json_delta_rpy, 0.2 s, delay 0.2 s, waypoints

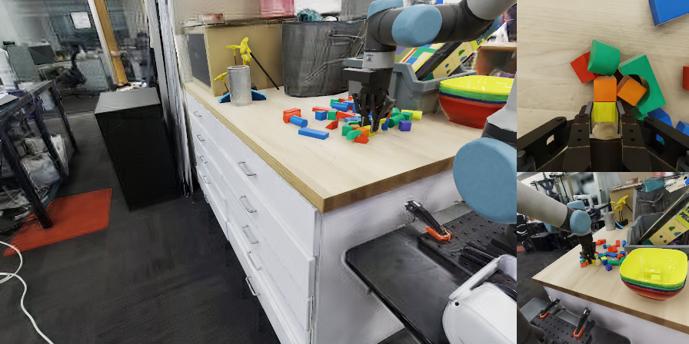R 453 -6 34, 0 0 -100, 100 6 0, 24. Camera -101 582 303, 81 -34 -47, -42 -91 -6

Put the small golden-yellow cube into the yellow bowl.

{"arm": {"position": {"x": 0.8, "y": -0.5, "z": 35.7}, "rotation": {"roll": 0.1, "pitch": 0.0, "yaw": -0.6}, "grip": 0.00}}
